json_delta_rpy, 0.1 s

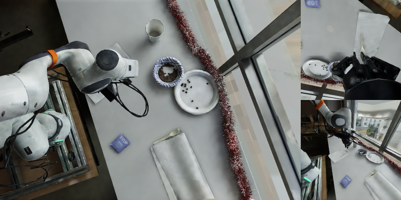R 388 101 144, 3 5 -100, -43 90 3, 25. Camera 439 -155 1255, 3 10 -99, 94 -34 0

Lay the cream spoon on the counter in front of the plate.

{"arm": {"position": {"x": -3.5, "y": 6.8, "z": -11.8}, "rotation": {"roll": -0.3, "pitch": 0.3, "yaw": 1.3}}}
